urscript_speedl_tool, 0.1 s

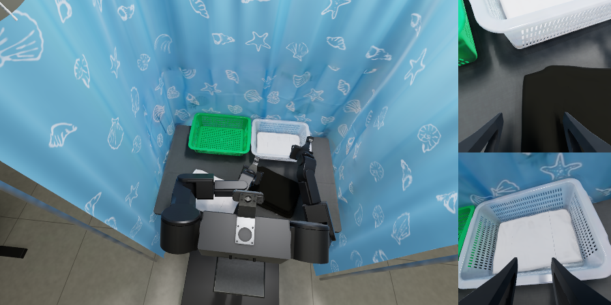R 371 1055 665, -4 55 84, 95 28 -14, 36. L 154 1165 575, 30 75 59, 90 -1 -44, 63. Camera 1257, 1 86 51, 100 -2 0

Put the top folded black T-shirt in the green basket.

speedl(in_tool([0.006, -0.006, 0.000, 0.00, 0.00, 0.00]), a=5) # right
rq_move(164) # right
speedl(in_tool([-0.006, 0.003, 0.000, 0.00, 0.00, 0.00]), a=5) # left
rq_move(94) # left
